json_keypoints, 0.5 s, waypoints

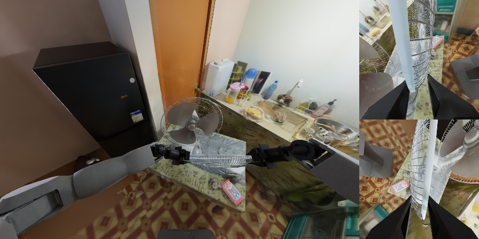R 417 -283 423, 26 43 -86, 94 7 32, 34. L 476 8 301, 9 -78 -61, -93 16 -34, 36. Base. Camera 155 60 949, 71 0 -70, 1 -100 0
{"right": {"points": [385.6, -334.1, 527.3, 391.3, -284.6, 414.8, 442.4, -280.6, 432.2]}, "left": {"points": [464.6, 102.5, 374.4, 449.4, 12.8, 291.2, 501.7, 4.0, 310.3]}, "base": [0.0, 0.0, 0.000]}

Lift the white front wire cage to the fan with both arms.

{"right": {"points": [401.8, -317.4, 544.0, 417.0, -268.4, 435.0, 436.2, -266.8, 440.2]}, "left": {"points": [482.3, 121.7, 390.7, 482.8, 27.9, 315.2, 501.7, 25.2, 321.3]}}
